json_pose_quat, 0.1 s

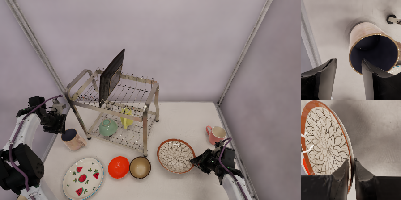R 263 -276 80, 63 37 -68, -37 -63 -68, 6. L 410 457 144, 43 -4 -90, -9 -100 0, 39. Camera -51 -56 877, 69 1 -72, 1 -100 0
{"right": {"position": [0.263, -0.276, 0.080], "rotation": [0.305, -0.866, 0.302, -0.257], "gripper": 0.006}, "left": {"position": [0.410, 0.457, 0.144], "rotation": [0.012, 0.974, -0.043, 0.221], "gripper": 0.039}}

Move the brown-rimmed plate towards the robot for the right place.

{"right": {"position": [0.253, -0.284, 0.098], "rotation": [0.330, -0.871, 0.191, -0.310], "gripper": 0.000}, "left": {"position": [0.411, 0.458, 0.145], "rotation": [0.016, 0.977, -0.054, 0.208], "gripper": 0.038}}
